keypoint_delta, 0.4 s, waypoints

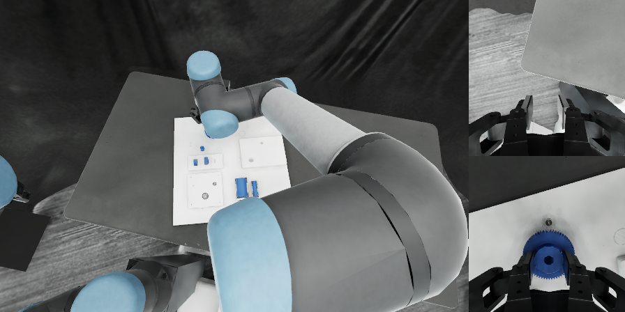R -73 704 390, -1 100 0, 98 1 -18, 31. L -468 490 105, 0 100 0, 100 0 9, 29. Camera 758, 0 93 37, 100 0 0

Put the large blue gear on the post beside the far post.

R500502500530501494470500505 L500500500504500499495499499
